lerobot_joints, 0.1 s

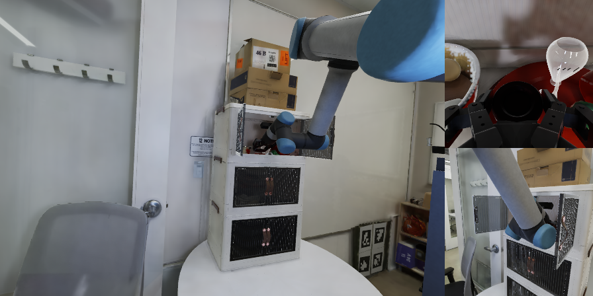R joints -201 -29 85 -202 -76 -10, 855 -126 606, 83 -6 -55, -8 -100 0, 63. Camera -68 461 628, 94 -35 -3, -35 -94 6
{"j1.pos": -201.4, "j2.pos": -29.0, "j3.pos": 85.4, "j4.pos": -202.2, "j5.pos": -75.8, "j6.pos": -9.6, "grip.pos": 74}

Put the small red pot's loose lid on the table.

{"j1.pos": -201.7, "j2.pos": -28.6, "j3.pos": 86.8, "j4.pos": -211.2, "j5.pos": -75.1, "j6.pos": -7.7, "grip.pos": 27}
